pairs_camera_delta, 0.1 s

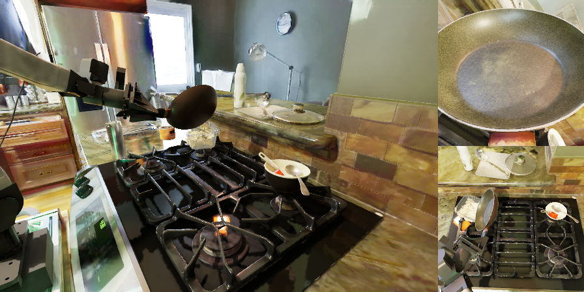R -203 -94 682, 92 12 38, 37 -60 -71, 27. Camera 381, -1 -93 -36

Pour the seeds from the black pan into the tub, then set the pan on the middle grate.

position x=-10 y=+18 z=-37 rotation rx=+9.2 ry=+0.1 rz=+6.3 grip=-27
